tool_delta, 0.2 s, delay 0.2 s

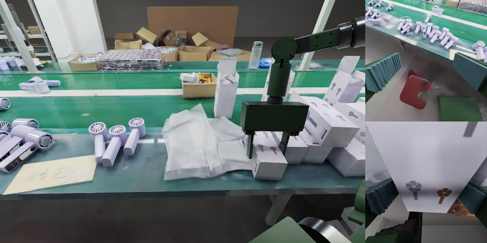R 238 363 365, -1 97 -26, 100 0 -4, 83. L -575 136 39, -33 63 70, 89 -4 46, 86. Base. Head -27 34. Camera 420, 0 56 83, 100 0 0

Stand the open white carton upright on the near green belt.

R521499494500500500498 L500500500500500500500 B500500500 E500500
